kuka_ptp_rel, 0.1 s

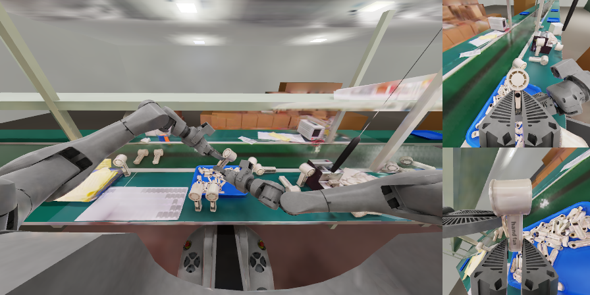R joints -27 -56 -107 -122 108 34 -16, 313 45 138, 74 60 -30, 23 -64 -73, 39. L joints 30 50 46 -108 -41 61 -43, 326 24 215, 27 -64 -72, -92 -39 0, 16. Base. Camera -238 27 601, 87 0 -50, 0 -100 0

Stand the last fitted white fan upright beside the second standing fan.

R: GRIP(0.0)
L: PTP_REL {A1 -0.04, A2 -0.11, A3 0.00, A4 0.06, A5 0.04, A6 0.06, A7 0.00}
L: GRIP(0.0)
